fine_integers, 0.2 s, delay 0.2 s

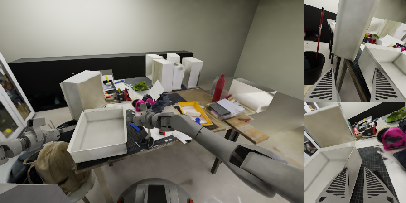R 408 178 84, 60 66 -45, 53 -75 -40, 44. L 338 527 77, 89 -18 -41, -7 -96 27, 112. Base. Camera -235 23 590, 87 1 -50, 1 -100 0
40829,17783,8384,-22022,-4166,-11038,4411,33798,52690,7672,24260,1258,15253,11243,0,0,0

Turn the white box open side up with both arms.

40580,18230,6802,-22017,-4163,-11051,4443,34069,52590,6420,24238,1278,15304,11398,-17,-25,3
